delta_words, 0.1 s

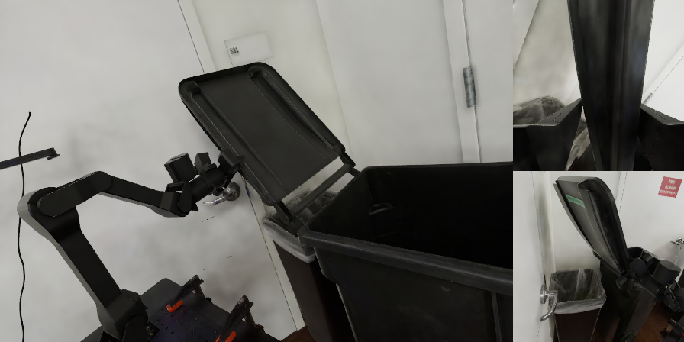R -106 145 752, 70 -7 71, 58 -53 -62, 52. Camera 428, -8 24 97, 95 32 0

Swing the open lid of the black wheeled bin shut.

R right 5 up 7 near 6 tipaway 2 tipleft 1 open 9
